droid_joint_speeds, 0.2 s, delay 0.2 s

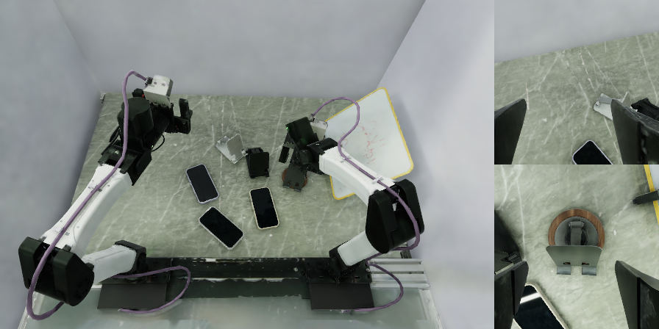R joints 25 86 60 -34 25 38, 333 -204 124, 59 -19 -79, -33 -94 -2, 87. L joints -19 65 58 -3 -3 -1, 373 189 328, 95 -26 -17, -26 -96 2, 87. Camera -199 26 965, 52 -5 -85, -1 -100 5

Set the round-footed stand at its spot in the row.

[0.00, 0.00, 0.00, 0.00, -0.01, -0.02, 0.00, 0.00, 0.00, 0.00, 0.00, 0.00, 0.00, 0.00]
